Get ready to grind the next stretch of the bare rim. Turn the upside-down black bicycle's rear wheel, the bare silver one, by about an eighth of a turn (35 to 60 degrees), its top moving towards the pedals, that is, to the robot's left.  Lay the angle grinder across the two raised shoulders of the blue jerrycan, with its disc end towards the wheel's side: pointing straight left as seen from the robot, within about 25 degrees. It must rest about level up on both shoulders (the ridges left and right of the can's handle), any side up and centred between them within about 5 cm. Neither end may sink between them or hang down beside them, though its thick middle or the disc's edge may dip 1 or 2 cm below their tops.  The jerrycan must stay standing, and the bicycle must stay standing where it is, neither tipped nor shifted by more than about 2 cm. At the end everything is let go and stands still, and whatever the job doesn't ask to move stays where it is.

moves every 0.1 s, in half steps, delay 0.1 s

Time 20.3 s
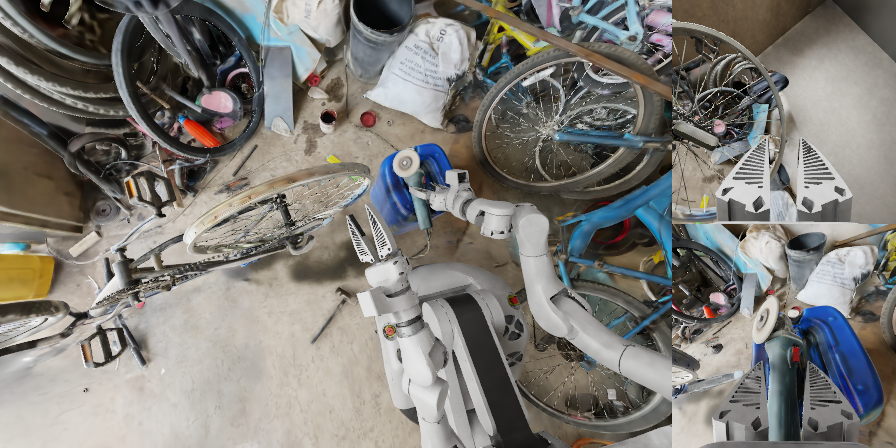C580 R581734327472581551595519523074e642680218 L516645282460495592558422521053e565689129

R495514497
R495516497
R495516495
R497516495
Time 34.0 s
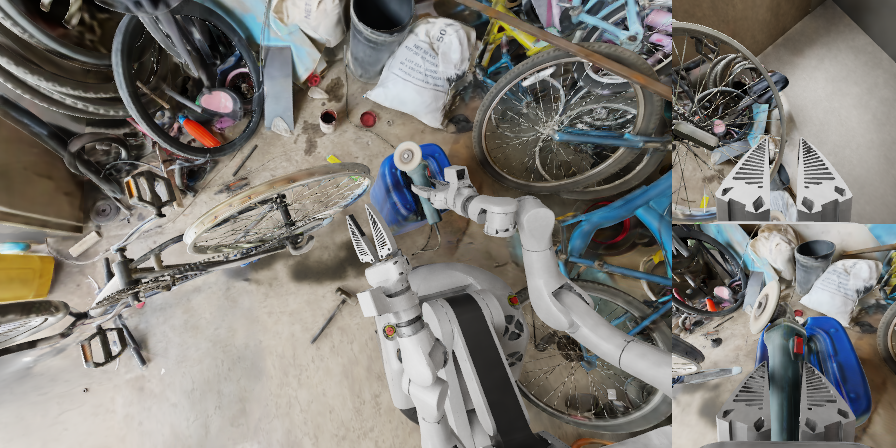C580 R580727328473582551594511531061e641677222 L516645282460495592558422521053e565689129

R490482506
R490484506
R490484506
R493486504
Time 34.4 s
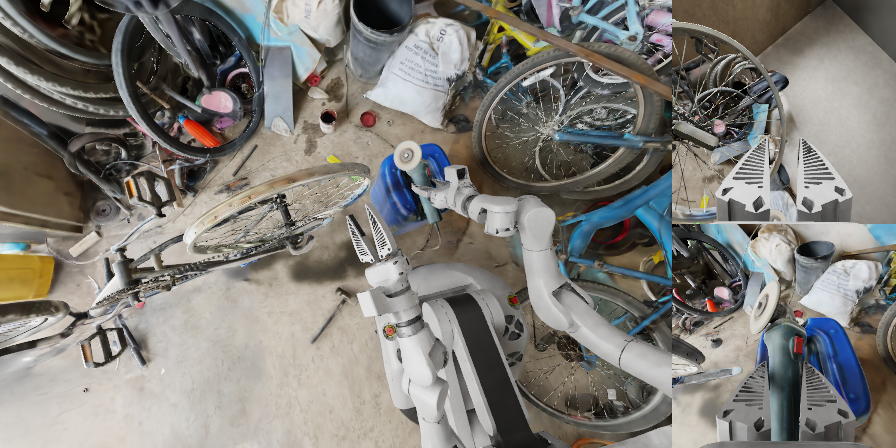C580 R579726328473582551594512531061e640676223 L516645282460495592558422521053e565689129

R495490505
R495494503
R498498501
hold
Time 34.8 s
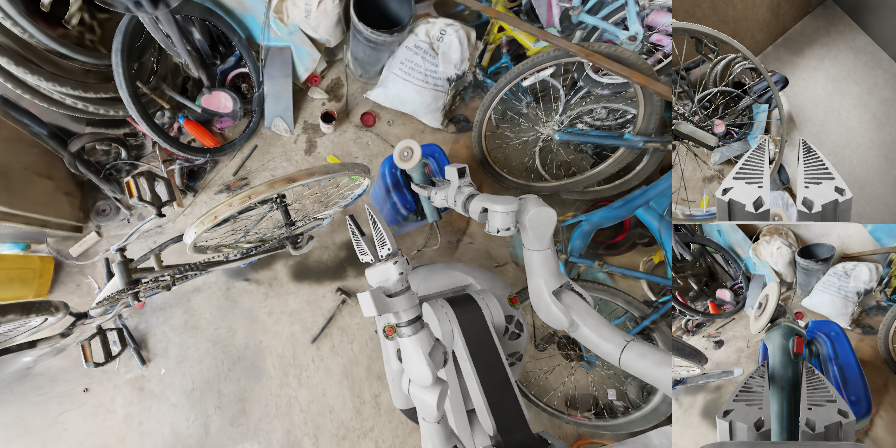C580 R579725328472581551594512532061e641676223 L516645282460495592558422521053e565689129

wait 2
R500500500502496500490
R502500500504492499490
R503502503507486496490
R504506501508482494490
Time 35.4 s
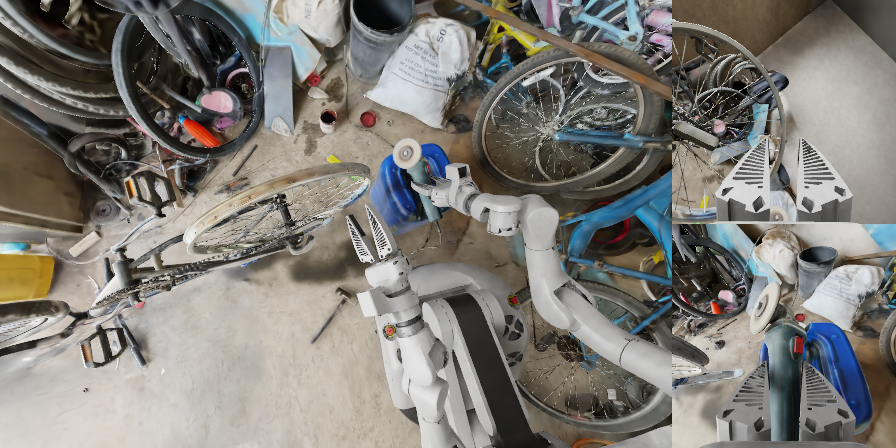C580 R578725329469580552592512537061e644678224 L516645282460495592558422521054e565689129

R509504506511478490490
R510500511515474489490
R515500516517470488490
R523500522518470486490
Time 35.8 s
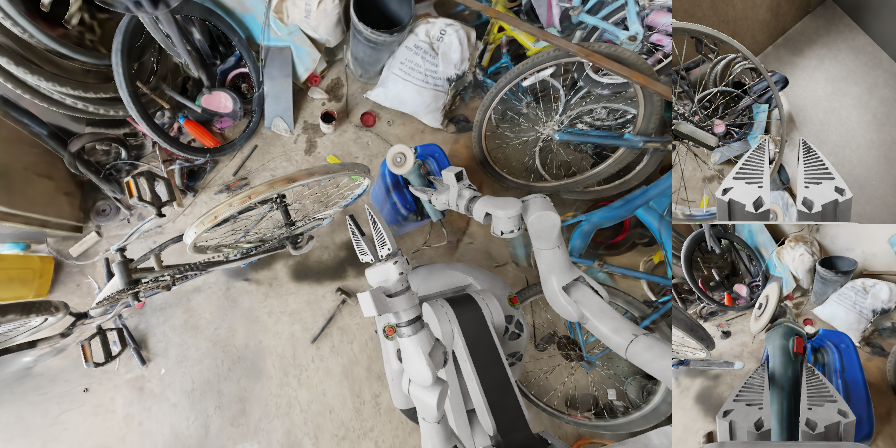C580 R576726328463577551583503555061e655679229 L516645282460495592558422521054e565689129

R526496527520472486490
R523494530519472488490e605478558
R522492530519472488490e605466560
R528486538519474488490
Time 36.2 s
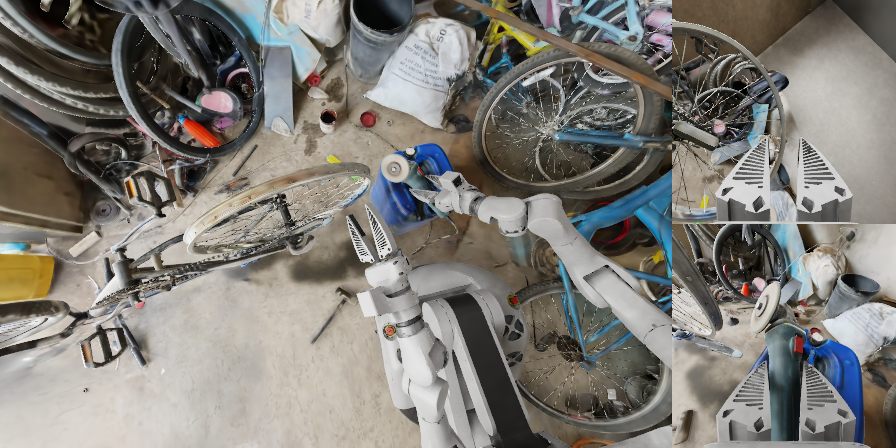C580 R577728327457576549567491573061e672677238 L516645282460495592558422521054e565689129

R526482543521474491490
R518484535521472491490
R517484533521472491490
R516482535521472491490
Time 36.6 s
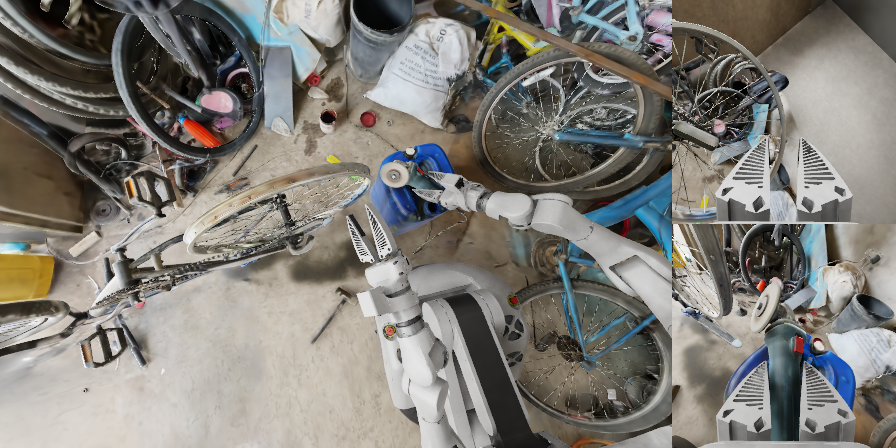C580 R579728330451573547548478585061e686670245 L516645282460495592558422521054e565689129

R514480534521472491490
R514480534523470491490
R510480533523470491490
R511482531520472493490
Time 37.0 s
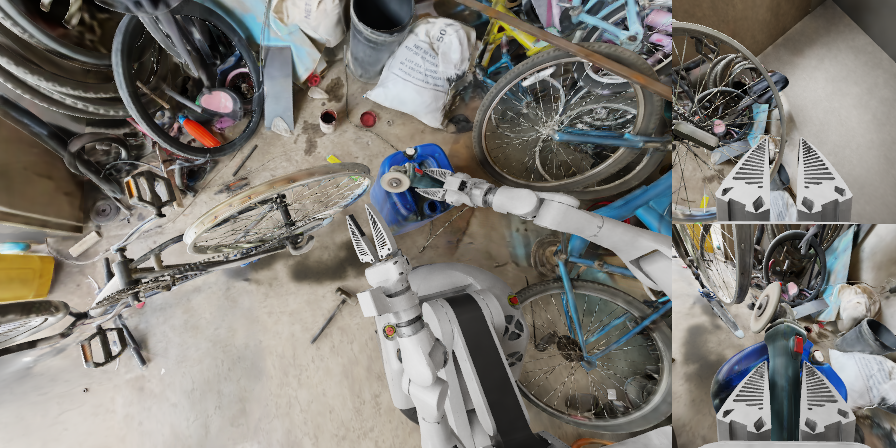C580 R580728331445572544526465590061e695663249 L516645282460495592558422521054e565689129

R510482533520472493490
R513484532521470491490
R511484530521470491490
R509484529518472492490
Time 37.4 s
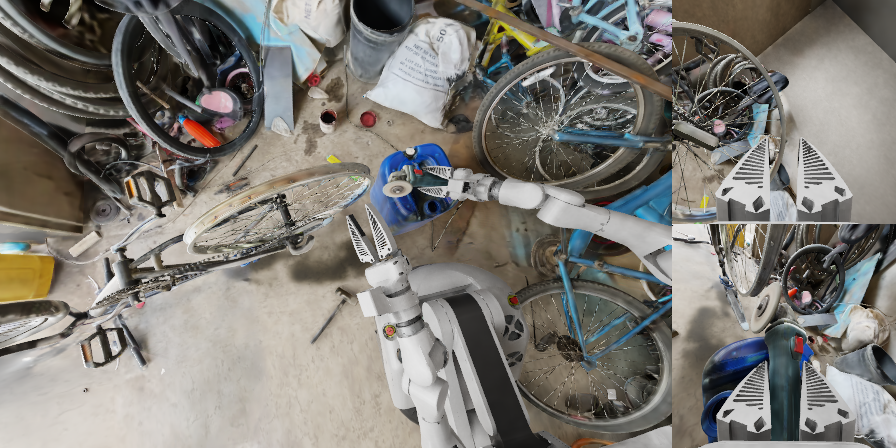C580 R581728333440570538502454589061e699658251 L516645282460495592558422521054e565689129

R508490527516478494490
R508494525514482493490
R507504520511490497490
R504508517506496499490
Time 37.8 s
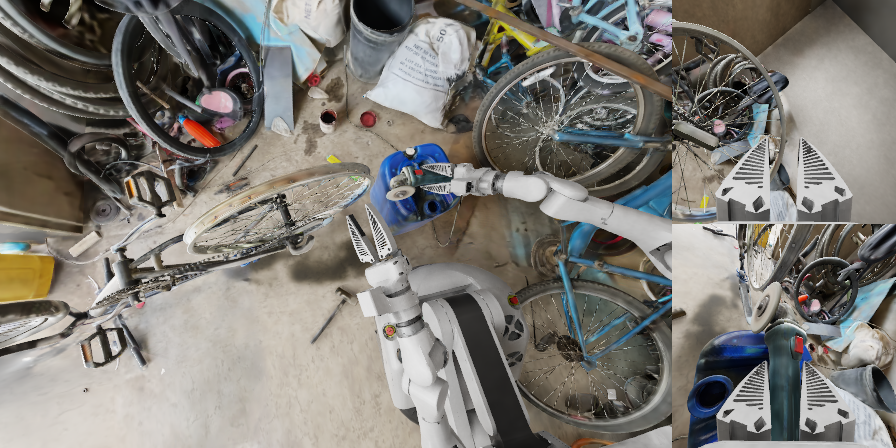C580 R582728335438570535488447584061e700656252 L516645282460495592558422521054e565689129

R503512513504498499490
R506512510
R506510508
R504512507
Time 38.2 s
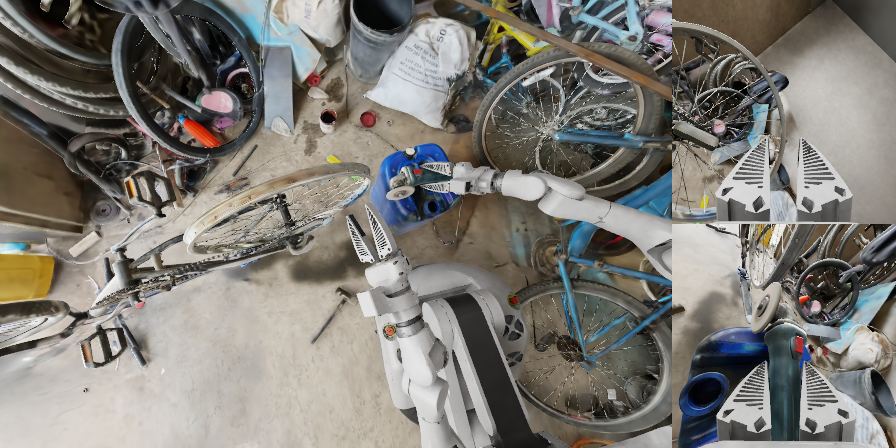C580 R581730337438570535487447584061e699656253 L516645282460495592558422521054e565689129

R505516505
R505516505
R507518504
R507514506
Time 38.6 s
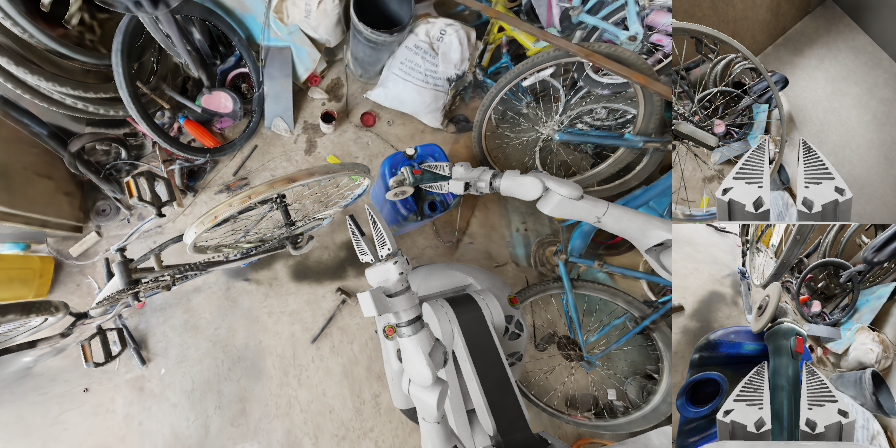C580 R581731337438570535487446583061e699656252 L516645282460495592558422521054e565689129

R507510504
R507506506
R507506506
R507506506
R507506506
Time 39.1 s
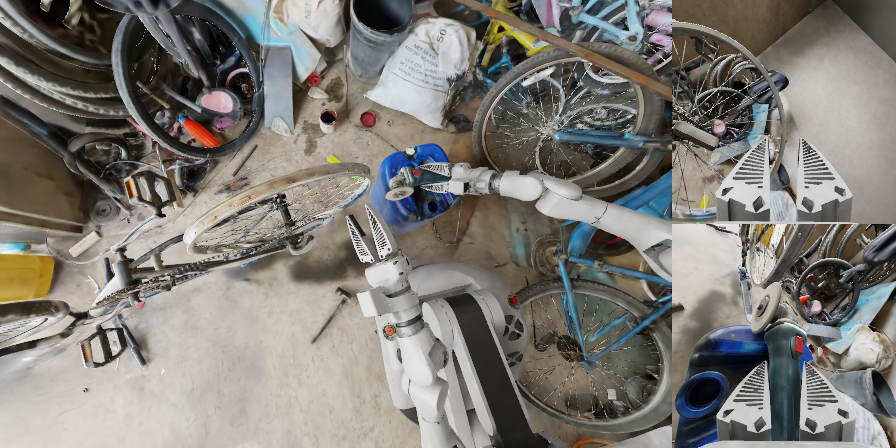C580 R581732337438570535487446583061e699657252 L516645282460495592558422521054e565689129

R505504503
R503502503
hold
hold
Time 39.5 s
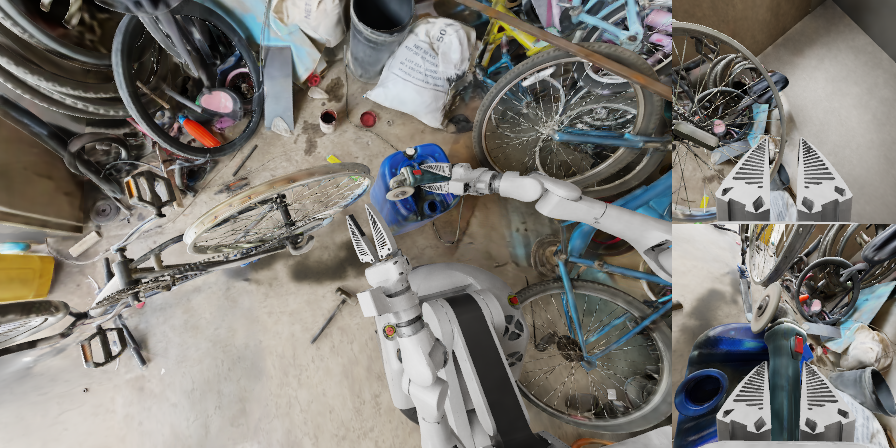C580 R582733337438570536487446583061e699657252 L516645282460495592558422521054e565689129

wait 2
R500502502
R500506502
R500508500
R499508498
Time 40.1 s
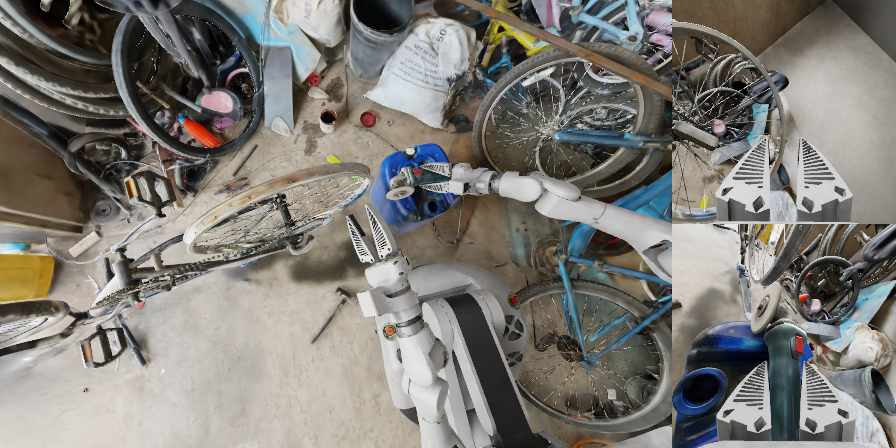C580 R582734338438570536487446583061e699658252 L516645282460495592558422521054e565689129

R499510498
R497510497
R497510497
R499512498
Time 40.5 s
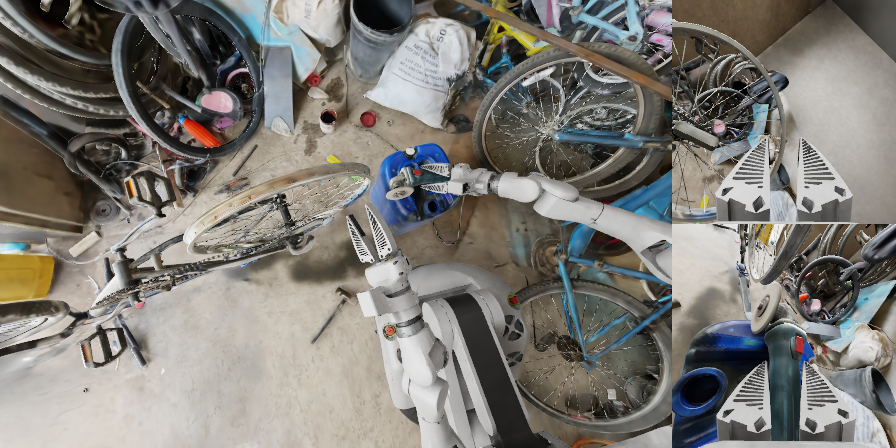C580 R582735338438570536488446583061e698658252 L516645282460495592558422521054e565689129

R499514496
R500500500
R500500500500500500490
hold
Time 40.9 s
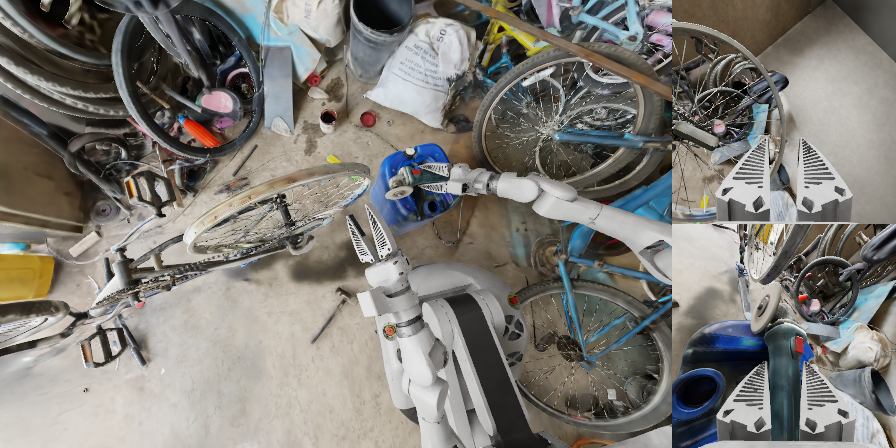C580 R582735338438569537488445583061e698659251 L516645282460495592558422521054e565689129

hold
R500502498500500500517
R500502498500500500517
R500502498500500500516
R507510496
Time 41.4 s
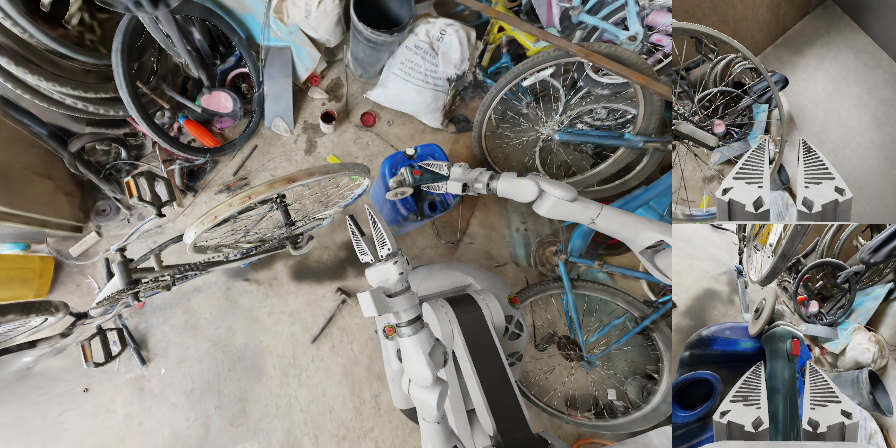C580 R581734339437568537489444582076e698658251 L516645282460495592558422521054e565689129

R507510498
R505508497
R503506497
R510496494
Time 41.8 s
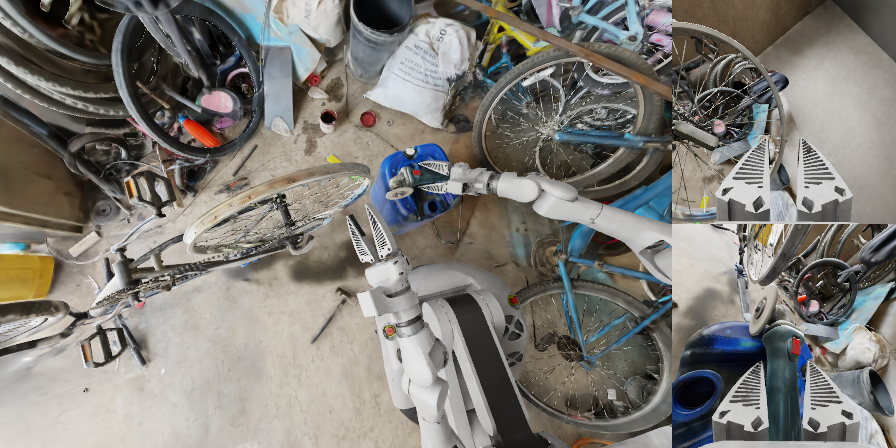C580 R581734339437569537488445582076e699658251 L516645282460495592558422521054e565689129

R517486490
R528472486
R535458484
R544448482
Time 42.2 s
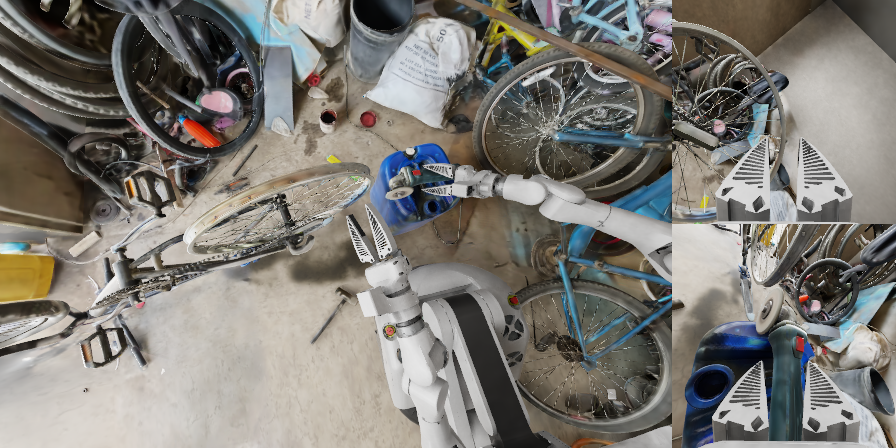C580 R586731334438569536487445583076e705656250 L516645282460495592558422521054e565689129

R550446479
R556452474
R551460475
R544468480
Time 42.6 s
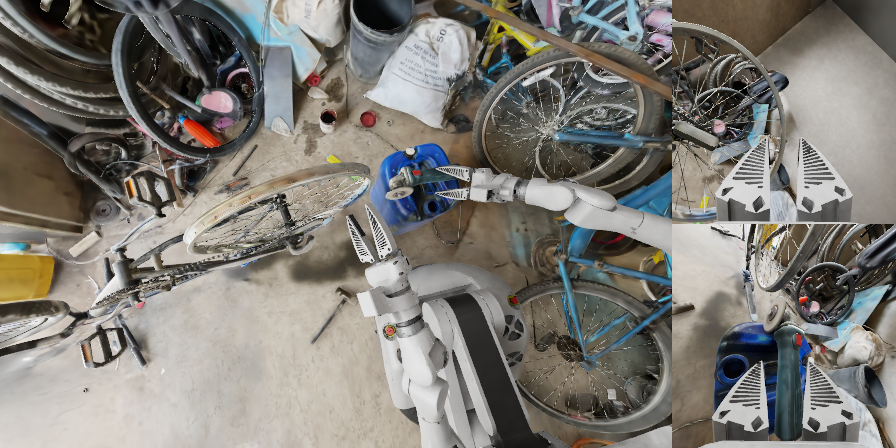C580 R596722328438569536487445583076e715652246 L516645282460495592558422521054e565689129

R527480490
R523484491
R521484489
R521486489
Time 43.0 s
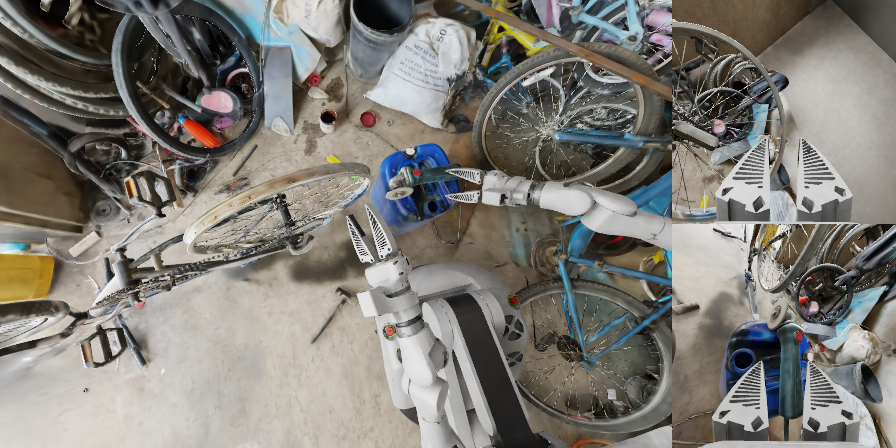C580 R601719325438569537487445582076e721649243 L516645282460495592558422521054e565689129

R516488492
R514492493
R509494496
R507496496
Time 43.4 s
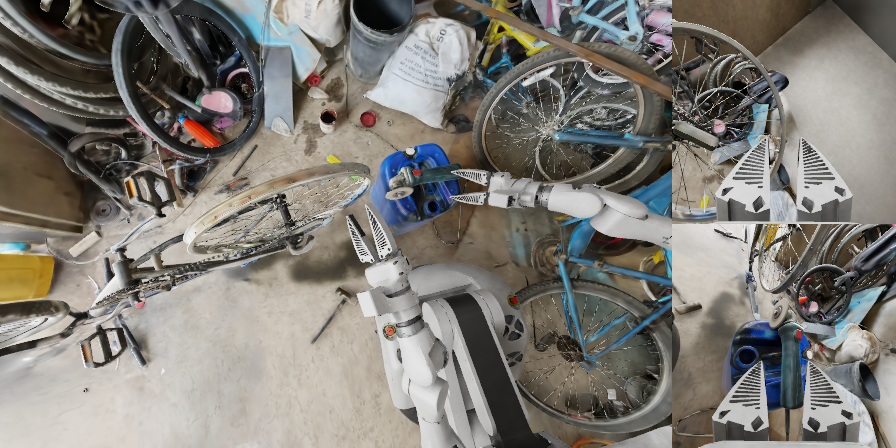C580 R603717324438569537488445582076e724647241 L516645282460495592558422521054e565689129

R506496493
R508494492
R508494492
R508496494e507506489
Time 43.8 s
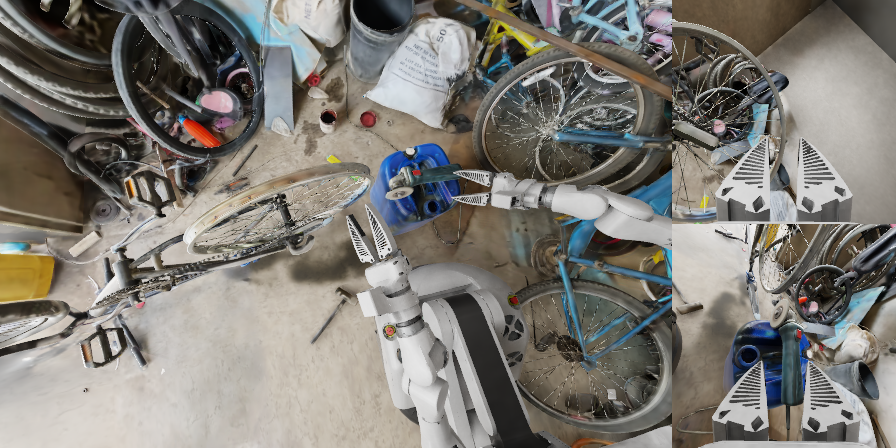C580 R605716323438569537488444582076e725647240 L516645282460495592558422521054e565689129

R505498495e502510492
R506512491
R503508497
hold
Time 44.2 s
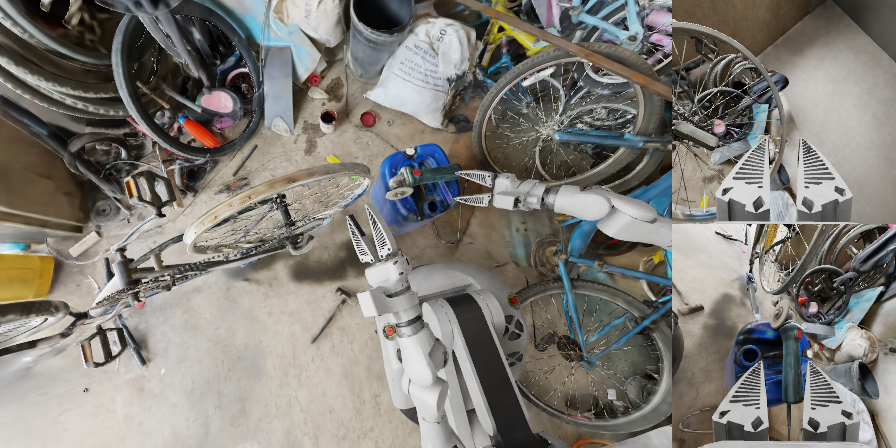C580 R605716322437569537488445583076e726647239 L516645282460495592558422521054e565689129

hold
hold
hold
hold
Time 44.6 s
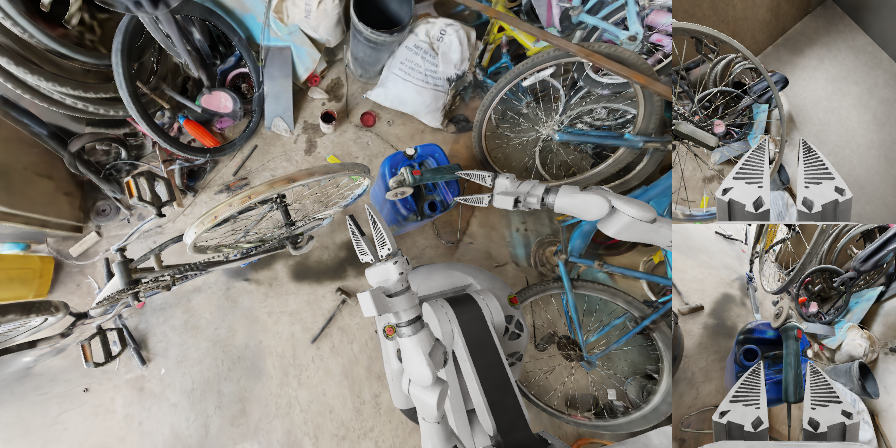C580 R605716322438569537488445583076e726647239 L516645282460495592558422521054e565689129

hold
hold
hold
hold
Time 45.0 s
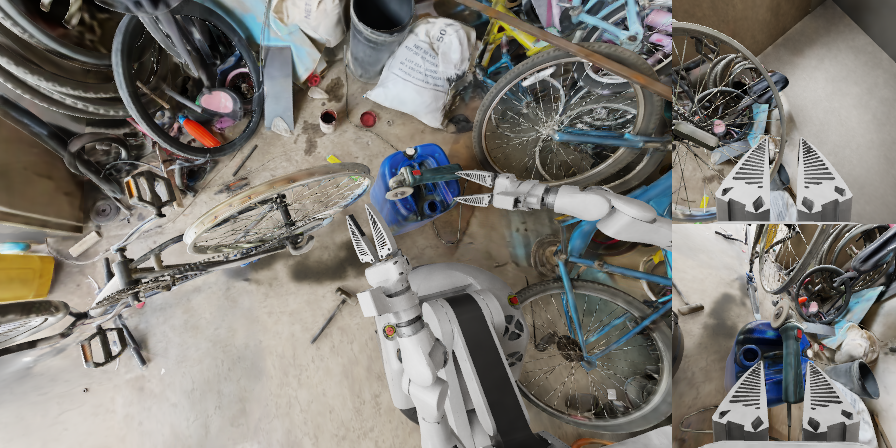C580 R605716322438569537488445583076e726647239 L516645282460495592558422521054e565689129

hold
hold
hold
hold
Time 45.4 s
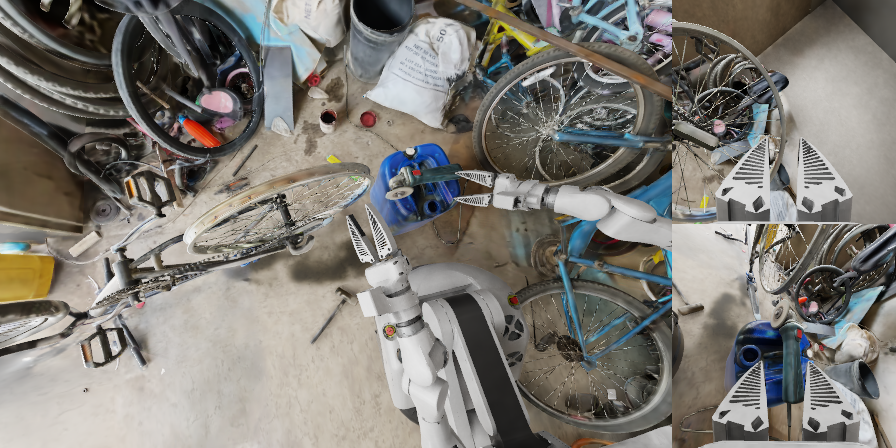C580 R605716322438569537488445583076e726647239 L516645282460495592558422521054e565689129

done
